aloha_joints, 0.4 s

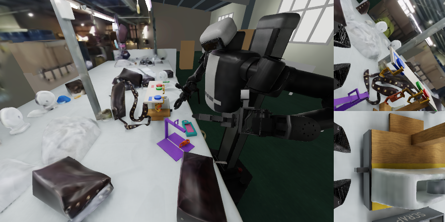R joints 83 -58 -27 -142 -72 10 -37, 218 -369 60, 55 -9 -83, -16 -99 0, 43. L joints 73 21 41 -152 12 -18 -34, 263 199 334, 73 -65 -19, -64 -56 -53, 24. Camera 482 658 662, -15 -84 -52, -98 18 -1
[1.269, 0.368, 0.717, -2.661, 0.201, -0.315, -0.594, 0.26, 1.445, -1.010, -0.477, -2.472, -1.255, 0.178, -0.650, 0.46]

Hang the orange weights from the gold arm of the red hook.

[1.269, 0.368, 0.717, -2.661, 0.201, -0.315, -0.594, 0.26, 1.449, -1.009, -0.478, -2.473, -1.257, 0.181, -0.649, 0.48]
